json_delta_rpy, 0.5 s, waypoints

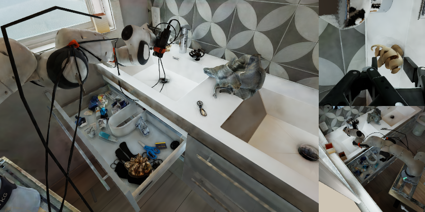R 974 -50 30, 86 -13 -50, -48 14 -87, 41. Camera 106 -475 434, 63 36 -69, 46 -89 -5

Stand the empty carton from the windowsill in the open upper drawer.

{"arm": {"position": {"x": -46.8, "y": 8.3, "z": 32.3}, "rotation": {"roll": 0.2, "pitch": 1.5, "yaw": -0.3}}}
